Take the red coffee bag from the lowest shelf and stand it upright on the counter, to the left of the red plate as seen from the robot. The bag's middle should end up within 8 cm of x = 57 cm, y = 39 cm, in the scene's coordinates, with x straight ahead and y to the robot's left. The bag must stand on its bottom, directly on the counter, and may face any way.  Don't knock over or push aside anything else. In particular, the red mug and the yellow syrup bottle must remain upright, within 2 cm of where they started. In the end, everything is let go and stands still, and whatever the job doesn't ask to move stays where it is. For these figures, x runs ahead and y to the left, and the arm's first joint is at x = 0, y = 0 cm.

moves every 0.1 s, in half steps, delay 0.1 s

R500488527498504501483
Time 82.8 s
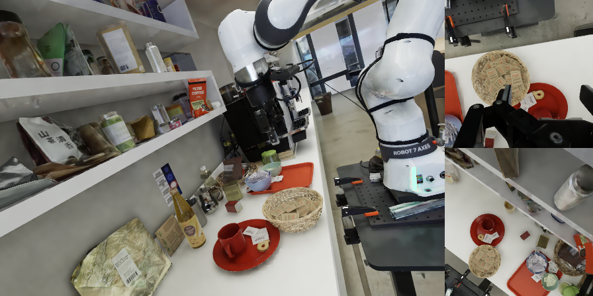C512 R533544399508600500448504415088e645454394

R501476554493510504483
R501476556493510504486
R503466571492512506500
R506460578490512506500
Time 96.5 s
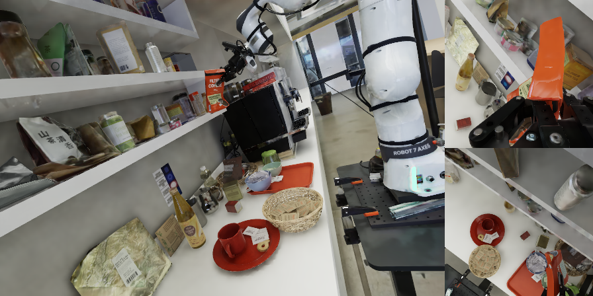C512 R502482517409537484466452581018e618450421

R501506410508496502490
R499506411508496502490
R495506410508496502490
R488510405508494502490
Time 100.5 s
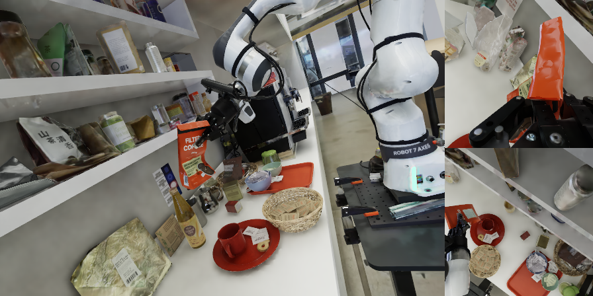C512 R470525406417539460445452569018e622449406

R449518447503496505490
R449524447503496505490
R448528444505496505490
R445534437504496507490
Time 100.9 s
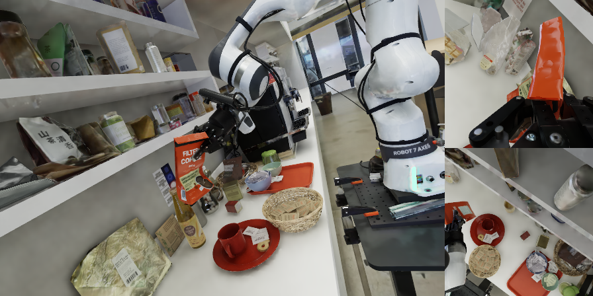C512 R466532397418539458443453567018e615449406

R451526449503496505490
R451534449503496505490
R448538450502498507490
R447546446502498507490
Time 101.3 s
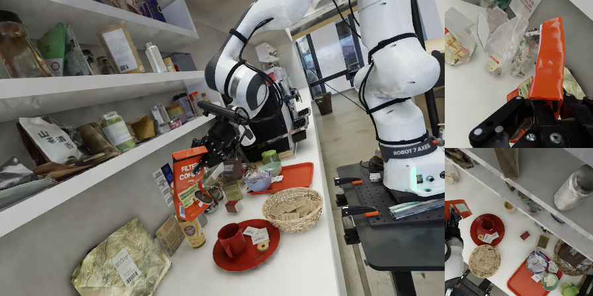C512 R463540389419539456441453565018e607450406

R452534453502496507490
R451540455502496507490
R451544457501496506490
R450552453500496508490
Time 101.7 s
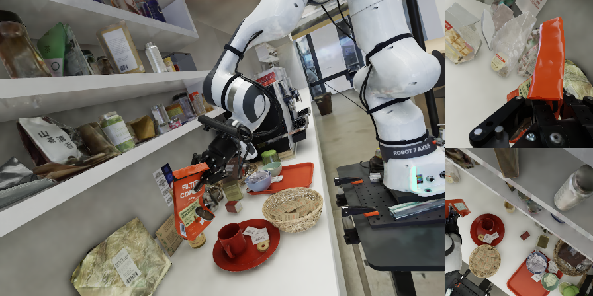C512 R461549382420540455440452564018e598451406

R455540458500496508490
R454546462498494510490
R453550464498494510490
R453558464498496510490
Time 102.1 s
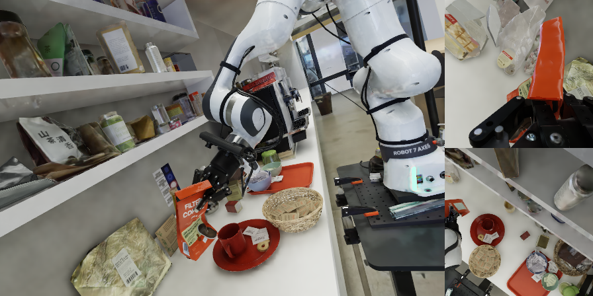C512 R459560377422541453438452562018e590454407

R456544471498496510490
R457550473498496510490
R458554478498496510490
R458562479498498510490
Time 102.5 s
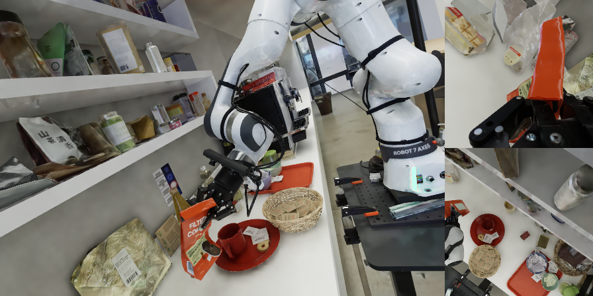C512 R458572373423541451436453561018e581459407

R459548484498498510490
R460552488498500510490
R461554493497500512490
R462554497499500512490
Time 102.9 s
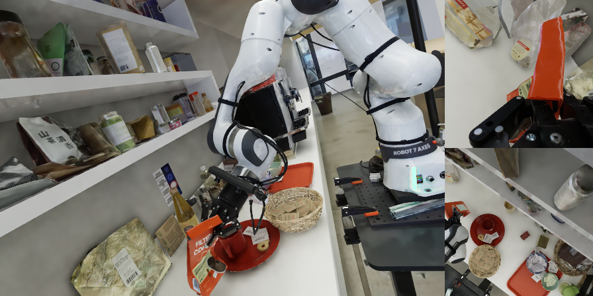C512 R457583371424541450435453560018e573463408

R464550497500500510490
R461540499500502510490
R461528499498502510490
R462516497497502512490
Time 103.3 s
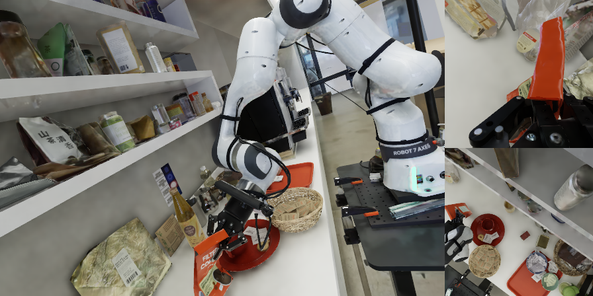C512 R457594371424542450435453559018e566469408

R464506497497502512490
R463500499497502512490
R465496500500502510490
R465496500500502510490
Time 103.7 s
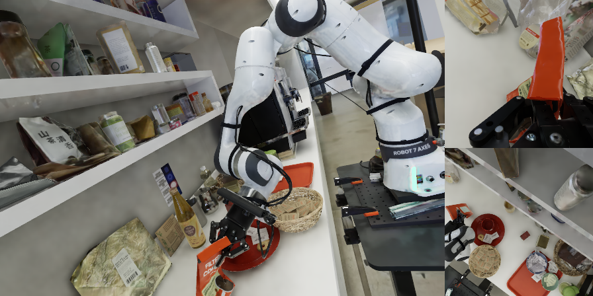C512 R457599371424541450435453560018e563472409

R466496498498502510490
R467498498498502510490
R467494498497502512490
R467488500497502512490
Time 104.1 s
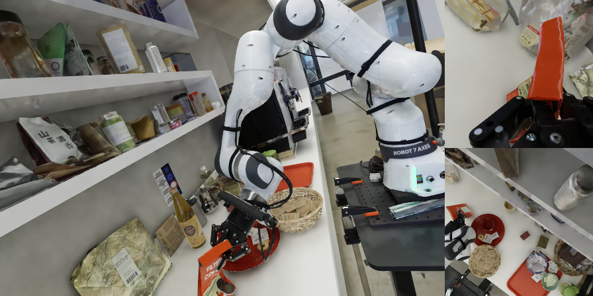C512 R457601371424541449435453559018e561473409

R467482500497502512490
R467482500500502510490
R469482501500502510490
R469482501500502510490
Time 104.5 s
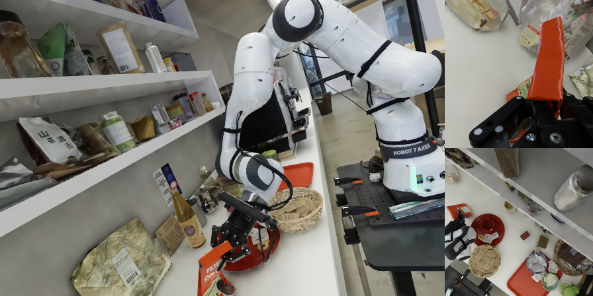C512 R456601371424540449435453560018e560474409

R473484500498502508490
R482490500
R490494500
hold
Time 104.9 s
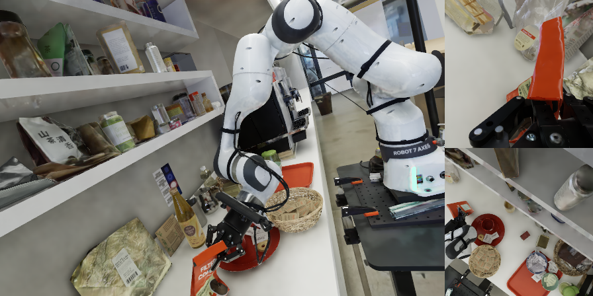C512 R453600371422537450437451560018e560474409

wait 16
R502506500
R502510500
R502514500
R500518500
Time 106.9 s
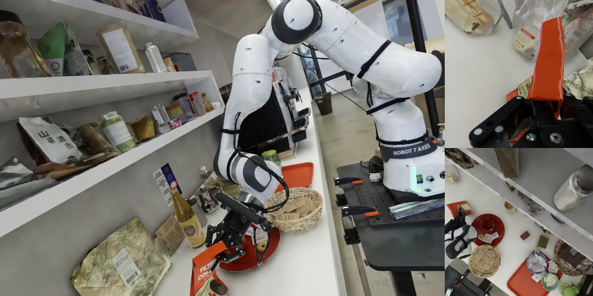C512 R453600371422537450437451560018e560475409

R498522500
R496522499
R496524501
R494524501
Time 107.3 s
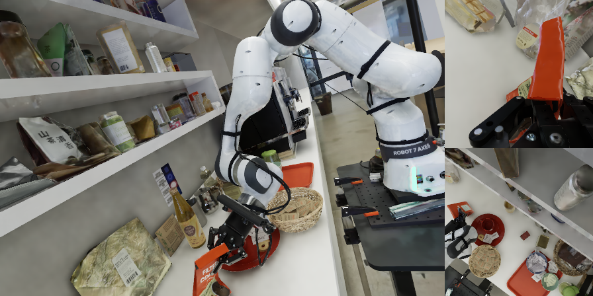C512 R453602370422538450437451561018e559476409

R493524502
R493530502
R493534502
R493538502
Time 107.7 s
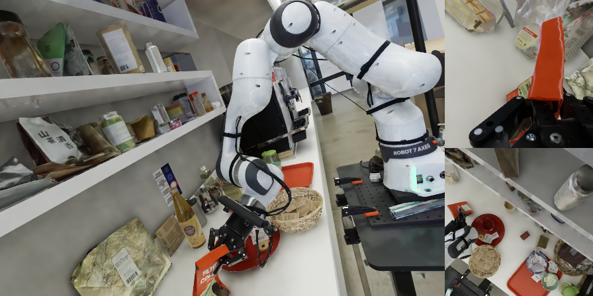C512 R453602370422536449438450560018e558476409

R500500500500500500490
hold
hold
hold
R500500500500500500540
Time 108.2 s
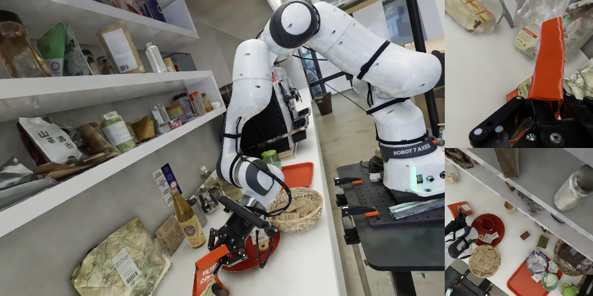C512 R453603370422536449438450560018e558477409

R500500500500500500540
R500500500500500500540
R500500500500500500533
R500500500500500500525
